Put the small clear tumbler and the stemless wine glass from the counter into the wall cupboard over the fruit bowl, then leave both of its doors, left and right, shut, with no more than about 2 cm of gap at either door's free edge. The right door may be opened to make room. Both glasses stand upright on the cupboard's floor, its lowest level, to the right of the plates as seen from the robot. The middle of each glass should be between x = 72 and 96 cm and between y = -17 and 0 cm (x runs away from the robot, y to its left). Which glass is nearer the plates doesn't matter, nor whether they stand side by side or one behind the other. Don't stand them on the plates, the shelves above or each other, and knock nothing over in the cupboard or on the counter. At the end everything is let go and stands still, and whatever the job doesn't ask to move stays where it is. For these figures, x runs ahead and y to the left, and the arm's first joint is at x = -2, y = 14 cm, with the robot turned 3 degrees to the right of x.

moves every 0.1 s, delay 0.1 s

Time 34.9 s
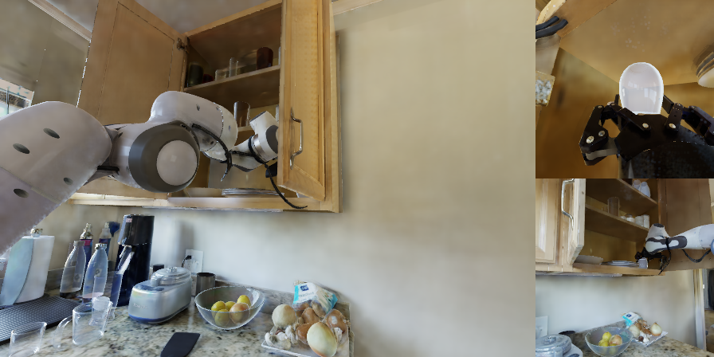C490 R541471468560559554433501574088e444478339

R498492502
R498492502
R498492502
R498493501
R498495501
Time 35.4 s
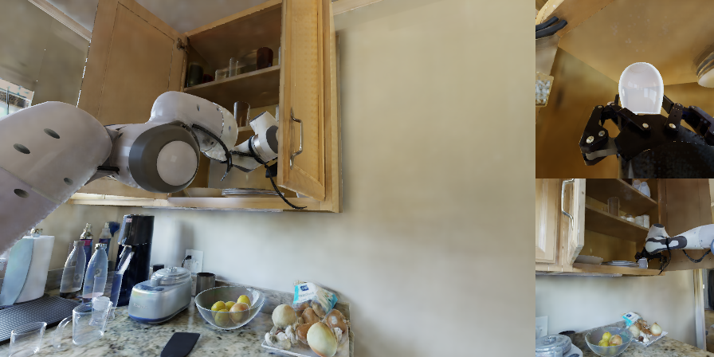C490 R541470468560558555432501574088e444478338

R493495495
R487495490
R480495481
R474495473
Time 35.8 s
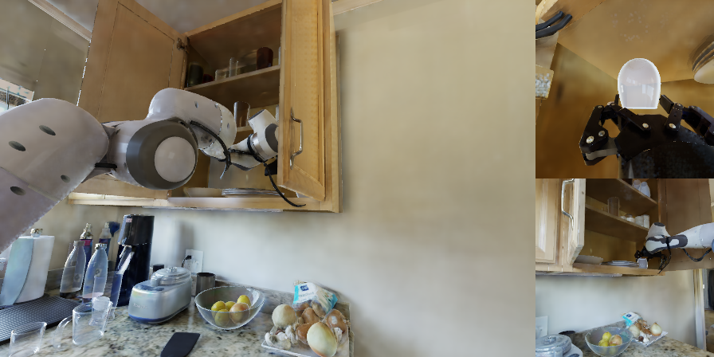C490 R539467468560556557431500573088e442475336

R467496465
R462498460
R464502461498502502500
R462505459498502502500
